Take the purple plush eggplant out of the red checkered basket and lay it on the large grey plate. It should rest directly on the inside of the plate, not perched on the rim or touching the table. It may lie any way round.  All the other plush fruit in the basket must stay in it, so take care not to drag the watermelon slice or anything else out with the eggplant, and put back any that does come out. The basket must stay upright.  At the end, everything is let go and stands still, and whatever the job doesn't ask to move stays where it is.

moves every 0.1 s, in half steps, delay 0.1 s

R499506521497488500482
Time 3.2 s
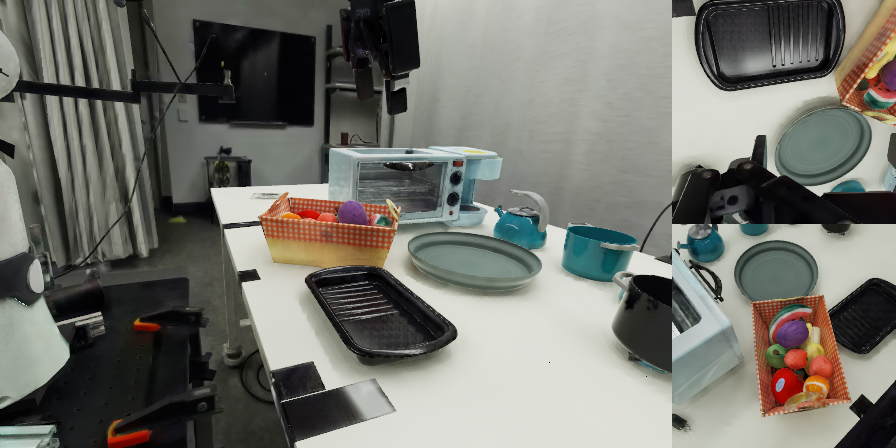C517 R516499361519594527470480593088e390410318

R499512544493476499482
R497520571490460499485
R500524585487452499495
R505526592486446497500
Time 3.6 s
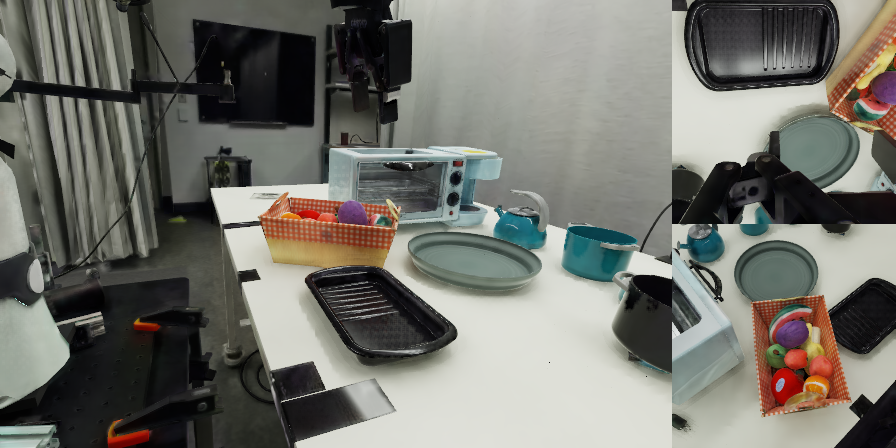C517 R515501367516595527460482590070e393409318

R510528592483444497500
R513528592483444497500
R515530590483444497500
R516530589484444496500
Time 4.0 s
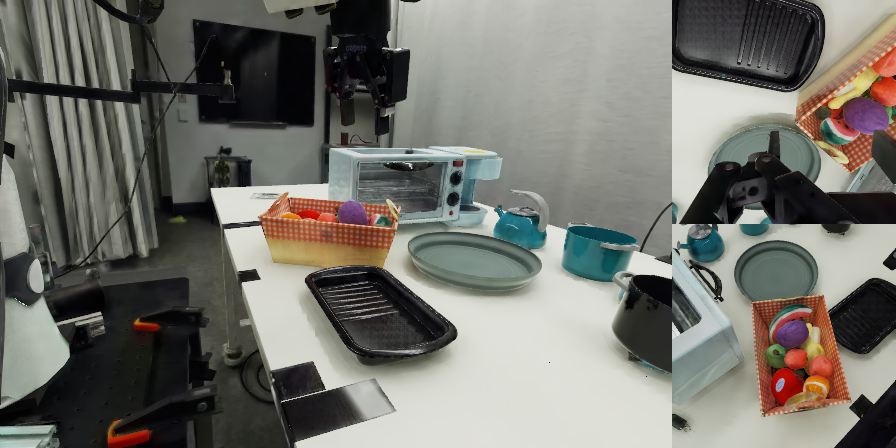C517 R513506380510597524438487577070e401407321

R516532589484444496500
R516534589484444496500
R516536589484444496500
R516538589484444496500
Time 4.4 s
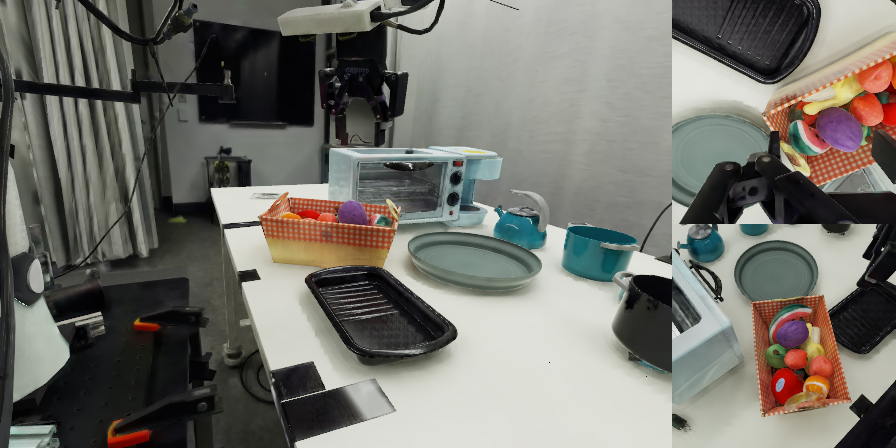C517 R512511393505598519419492558070e410406327

R516542589484442496500
R517544588484442496500
R517548588484442496500
R517552585484444496500
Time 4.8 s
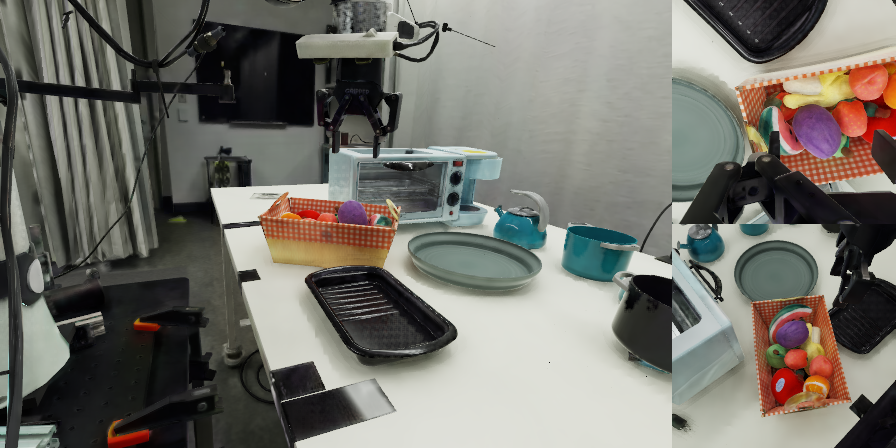C517 R512518405501599513406497535070e419407335

R517552576486446497500
R517540559489460497500
R519536547492464497500
R519532538492468497500
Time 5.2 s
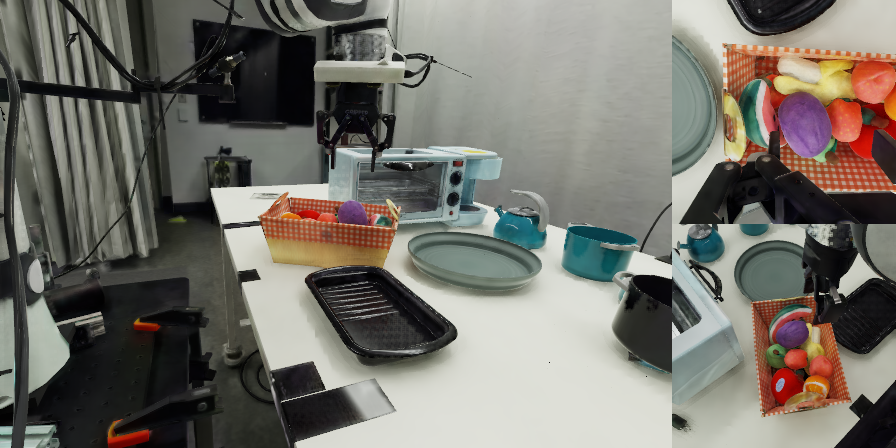C517 R512525415499600506401498512070e427409344

R517528534493470496500
R516526532494474497500
R513520530496478496500
R514518525496480496500
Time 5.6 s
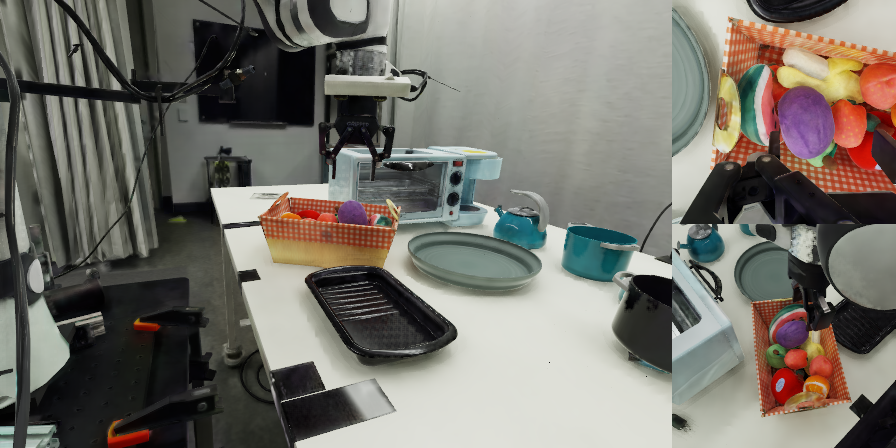C517 R512530419498600503400498500070e431411348

R513514521497482497500
R513514518497484497500
R513514518497484497500
R513514518499486496500
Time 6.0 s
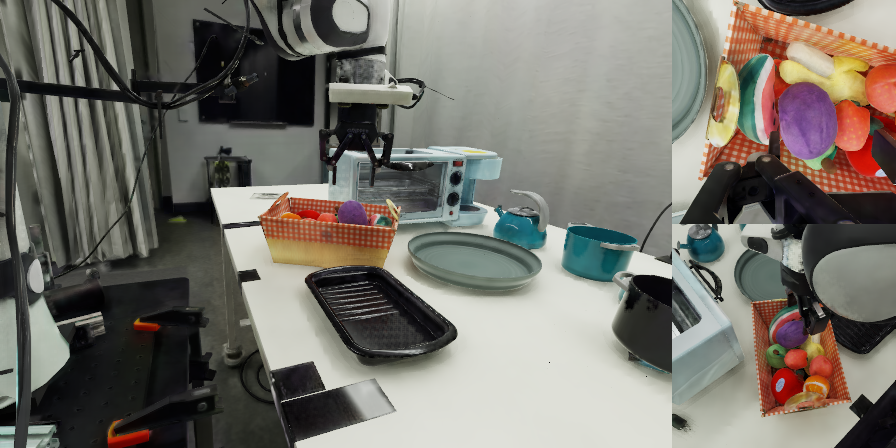C517 R512533420498600501400498493070e433412351

R511508517499488496500
R511502514499492496500
R511498511500494497500
R511496511500494497500
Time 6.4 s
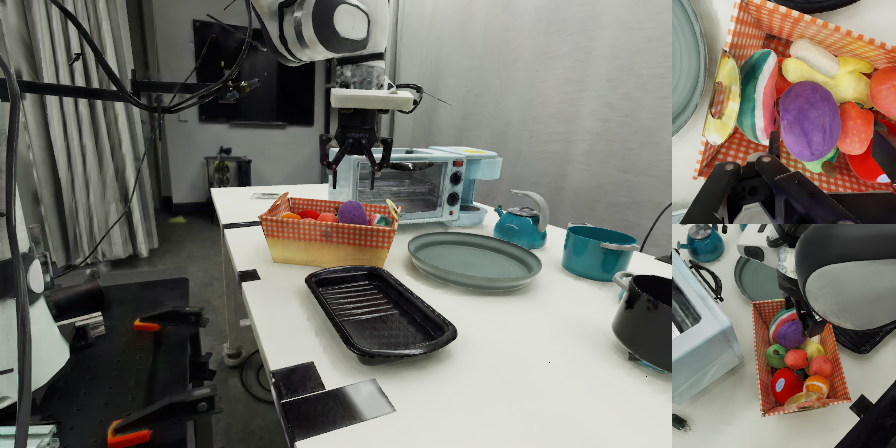C517 R512535421498600500401498490070e434413352

R511496508500494497500
R510496510
R507496507
R506498506
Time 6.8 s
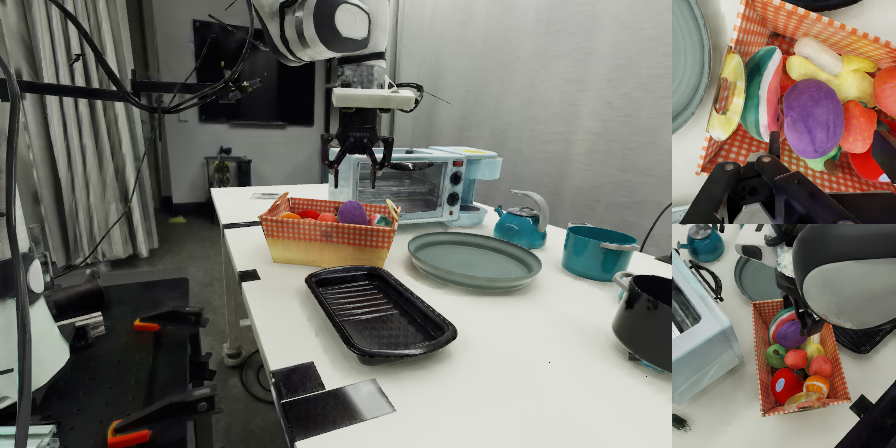C517 R513535422499600500401499488070e435413353

hold
hold
hold
hold
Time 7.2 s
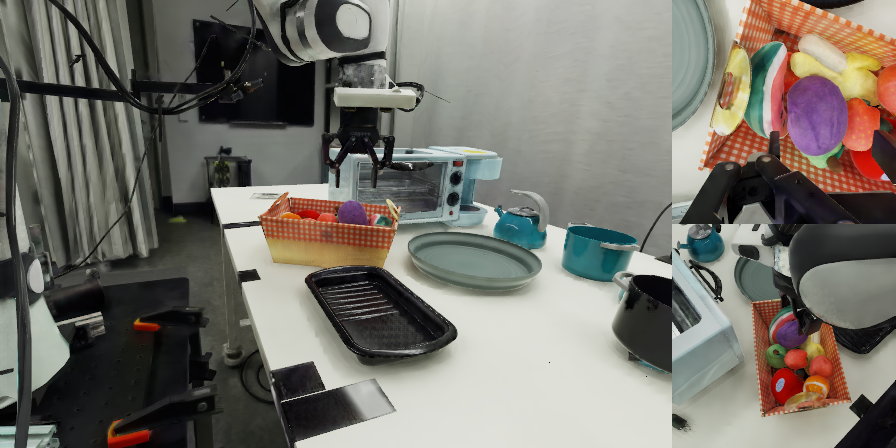C517 R514535423500600500401500487070e435413353

hold
R499526499
R497554500501502499500
R497582500
R494600497
R493584496
R494564497
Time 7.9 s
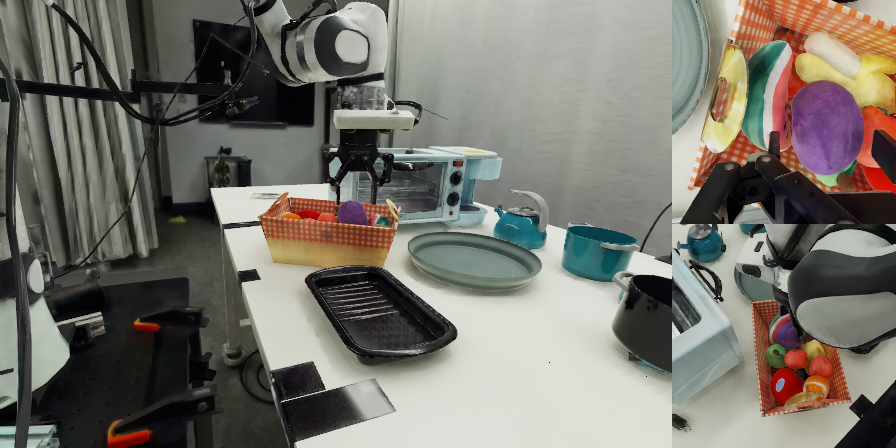C517 R514545423500600500401500487070e438415356

R494546497
R494526497501502501460
R493516496501502501460
R493512496501502501460
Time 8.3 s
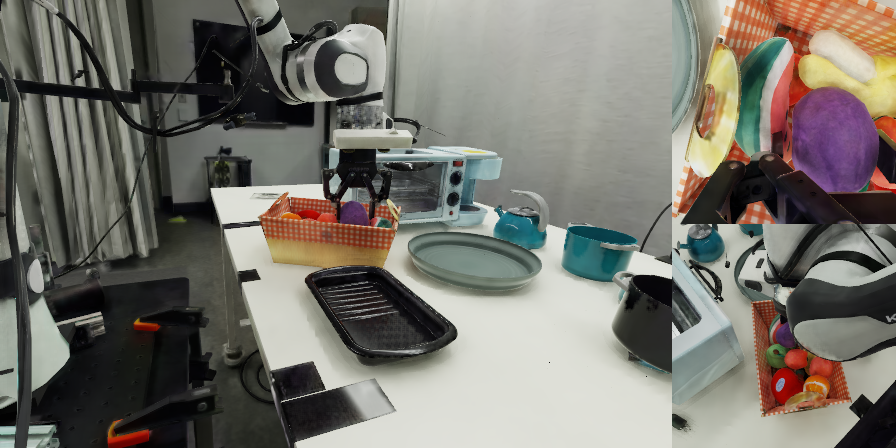C517 R514551423501600500401501486061e441418359

R494510494501504501460
R494508494501504501460
R494506494501504501460
R496504496501504501460
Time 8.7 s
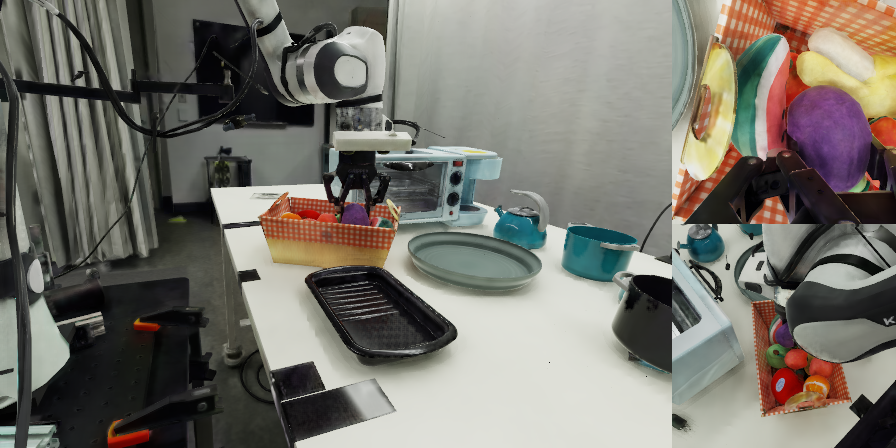C517 R514552423500600500401500486048e442418360

R496504496
R496502496
R497500497
hold
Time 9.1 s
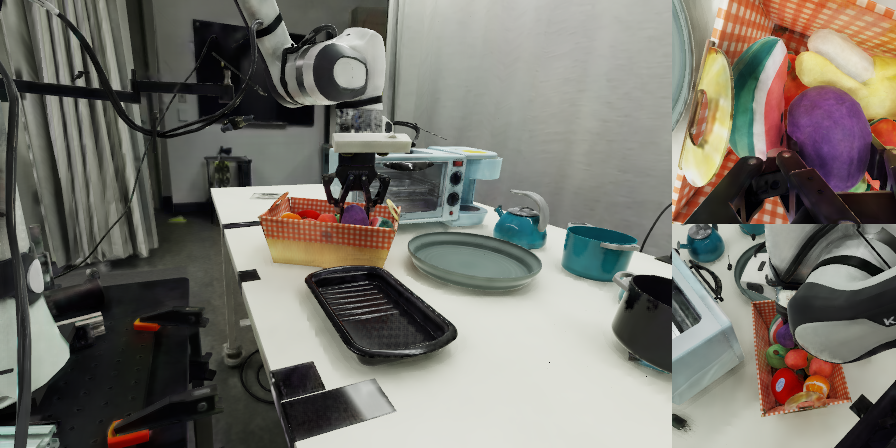C517 R514553423500600500401500487048e442418360

R496468499
R496438499
R499392499
R500350497
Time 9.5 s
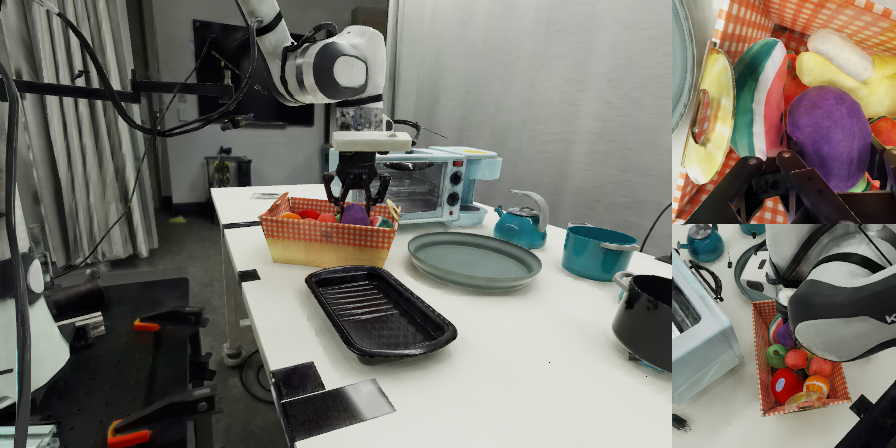C517 R514551423500600501401500488048e441417358

R517338491
R531344489
R527392487
R517436489
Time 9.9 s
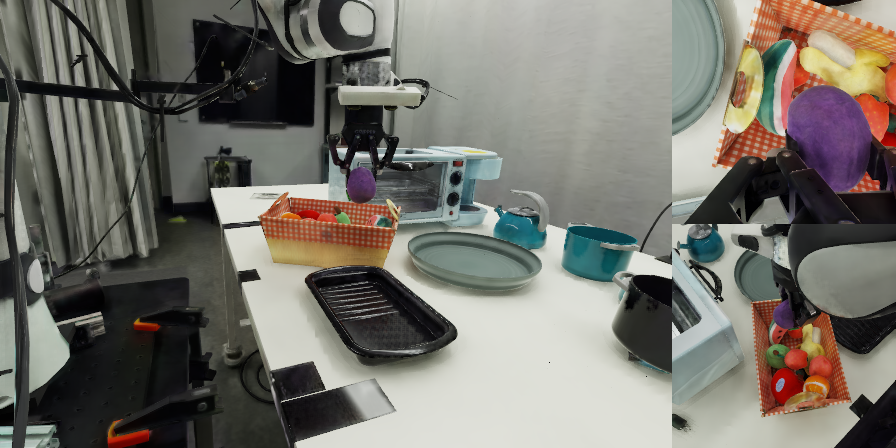C517 R517531423501600502401501489048e435413352

R504472493496494501490
R500486494494494503490
R499488496494494503490
R499488496496494501490
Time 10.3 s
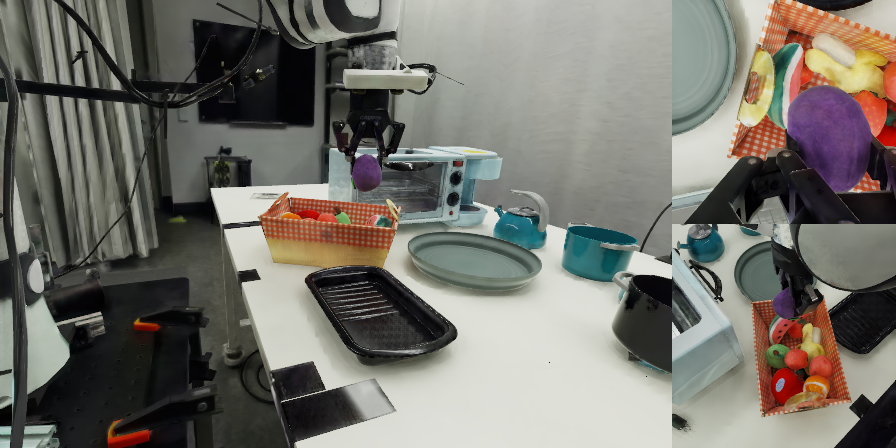C517 R518527422501600502401501490048e434412351

R501486499496496501490
R503488500
R503492500
R503496500
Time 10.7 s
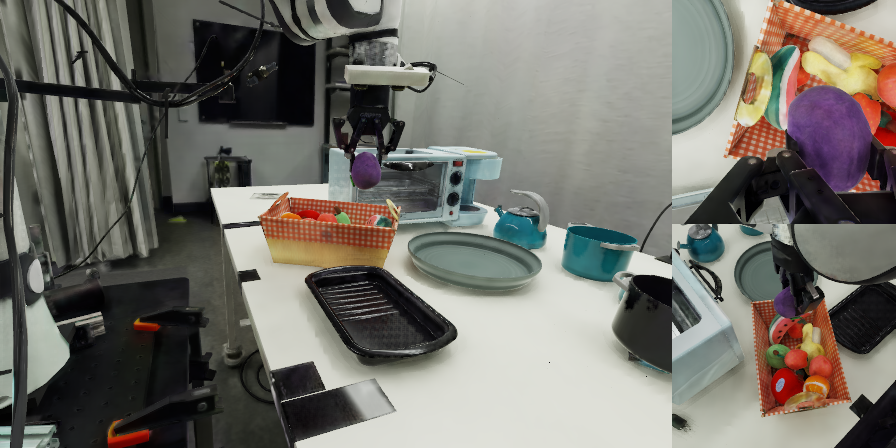C517 R518526422499600501401499488048e434412351

hold
hold
hold
hold
